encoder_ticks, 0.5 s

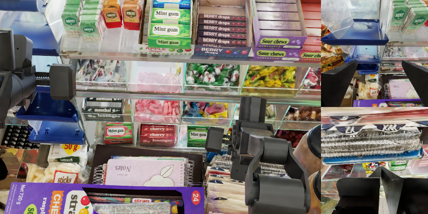R joints -5 104 46 -5 3 -177, 368 -254 130, 44 -9 -90, 16 99 -2, 0. L joints -1 69 74 -45 1 -1, 349 200 437, 76 -3 -64, -2 -100 2, 86. Camera -121 -65 1061, 54 3 -84, 5 -100 0
1987,3232,2567,1987,2077,35,0,2033,2835,2891,1536,2055,2035,86

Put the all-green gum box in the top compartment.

1984,3299,2530,2053,2076,35,0,2033,2835,2891,1536,2055,2035,86
